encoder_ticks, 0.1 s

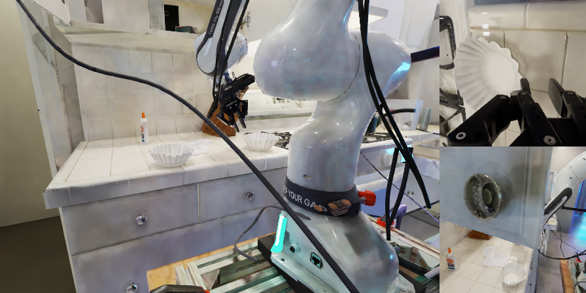R joints -8 -2 5 -140 -36 132 23, 469 -101 102, -1 -43 -90, -2 90 -43, 28. Camera -270 316 234, 89 -40 -24, -41 -91 0
1956,2023,2110,460,1640,3555,2312,28

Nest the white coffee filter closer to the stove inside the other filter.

1953,2059,2110,487,1594,3559,2356,28
